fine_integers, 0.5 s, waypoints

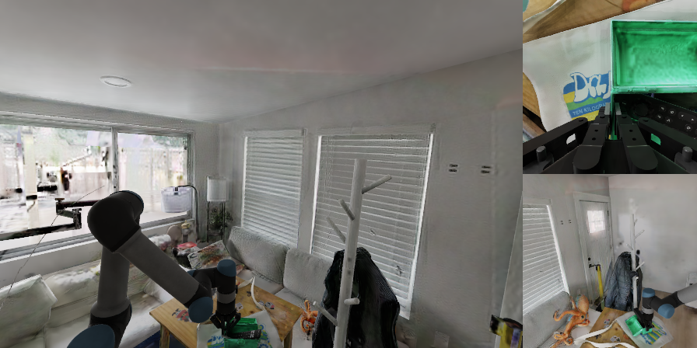R 425 -94 62, 1 0 -100, 74 -67 1, 3. Camera -89 -733 814, 73 68 -11, 69 -73 5
42497,-9420,6166,28639,12721,149,333

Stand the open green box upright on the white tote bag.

42258,-9258,6208,28751,12774,21,4237
